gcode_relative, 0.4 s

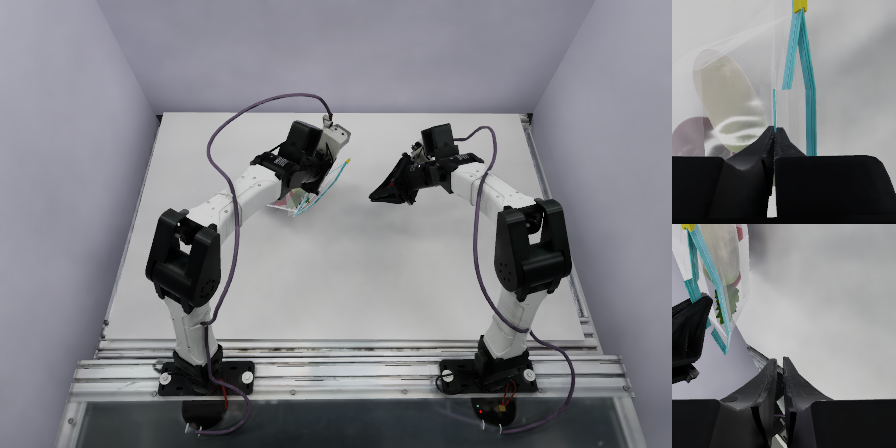R 392 -72 136, 28 70 -66, -32 -58 -75, 7. L 431 66 143, 60 -34 -73, -59 -80 -11, 1. Camera -170 29 967, 50 -1 -86, -1 -100 0

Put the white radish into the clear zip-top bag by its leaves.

T1 G91 G1 X-21.9 Y8.6 Z-33.9 A4.2 B-9.6 C3.3 S0.0
T2 G91 G1 X-4.6 Y-14.5 Z-27.9 A4.2 B-2.6 C1.2 S0.0
